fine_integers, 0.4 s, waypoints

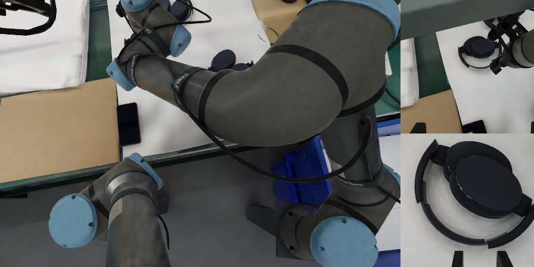R 597 248 116, 29 17 -94, 65 -76 6, 31. L 381 353 483, 49 -2 -87, -1 -100 2, 88. Camera 78 -5 799, 27 6 -96, 8 -100 -4
59731,24826,11584,-28457,-10609,-5159,3134,38125,35332,48335,30224,-90,7859,8759

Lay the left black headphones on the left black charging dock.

61304,36262,7717,-29359,-10435,-4395,3142,38125,35333,48336,30224,-90,7859,8760
